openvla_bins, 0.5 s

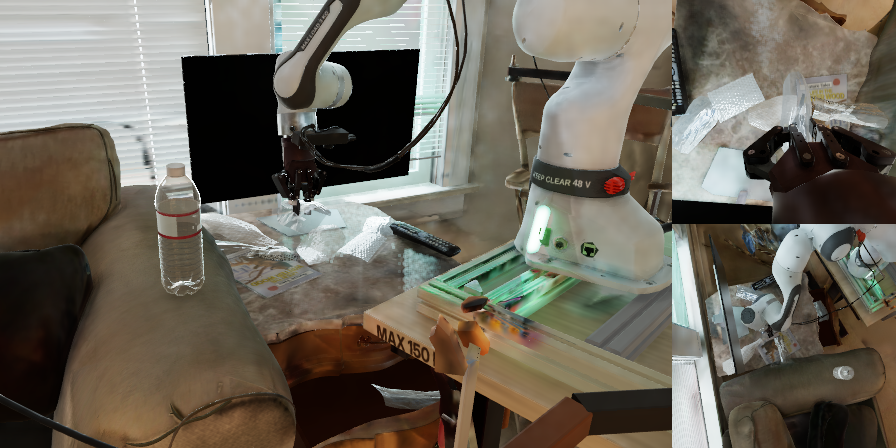R -77 -31 1247, 5 99 15, -80 13 -59, 26. Camera 781, 0 -93 -36

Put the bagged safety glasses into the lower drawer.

128 127 128 128 127 127 0
